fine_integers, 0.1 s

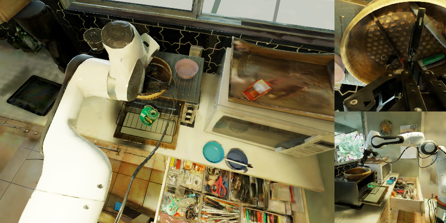R 749 129 363, 42 14 -90, -35 93 -2, 11. Camera 362 -122 882, 43 16 -89, 34 -94 0
74885,12907,36295,-4888,26399,907,1079

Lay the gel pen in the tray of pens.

65968,7672,35187,-1762,26976,730,50
